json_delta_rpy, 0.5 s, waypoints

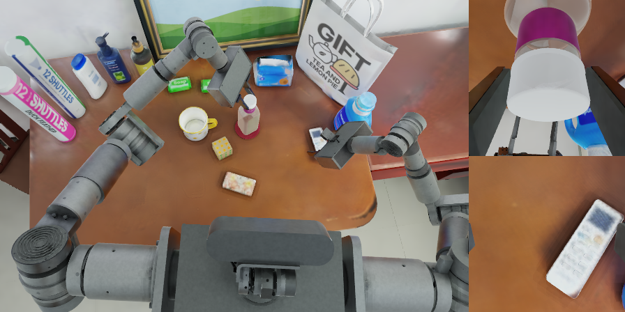R 408 -206 141, 32 38 -87, 76 -65 0, 78. L 517 25 205, -17 -47 -87, 94 -35 0, 39. Camera 4 39 1196, 32 2 -95, 5 -100 0

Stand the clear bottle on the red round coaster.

{"right": {"position": {"x": 0.0, "y": 0.1, "z": 0.1}, "rotation": {"roll": -0.3, "pitch": 0.1, "yaw": -0.5}}, "left": {"position": {"x": 0.0, "y": 1.0, "z": -5.7}, "rotation": {"roll": 0.1, "pitch": 0.0, "yaw": 0.0}, "grip": 0.87}}
